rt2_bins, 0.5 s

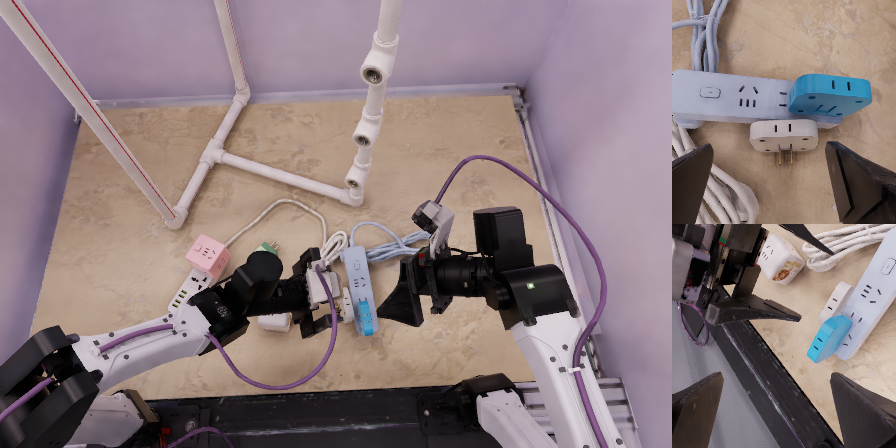R 172 -153 213, 23 80 -56, 56 -57 -60, 79. L 209 -55 96, 16 -89 -44, -99 -15 -6, 86. Camera -9 -49 909, 41 -2 -91, -5 -100 0

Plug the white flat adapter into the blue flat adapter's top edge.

0 129 128 127 127 131 127 28 127 127 123 131 132 129 4
